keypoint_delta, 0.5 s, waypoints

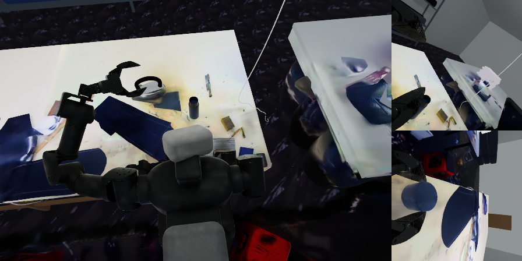R -429 1181 318, -94 31 -10, -11 0 99, 61. L -241 740 657, 84 24 49, 19 71 -68, 92. Camera 1210, -2 89 46, 100 2 0

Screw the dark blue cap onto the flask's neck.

R515399595479402546495461489 L500500500500500500500500500
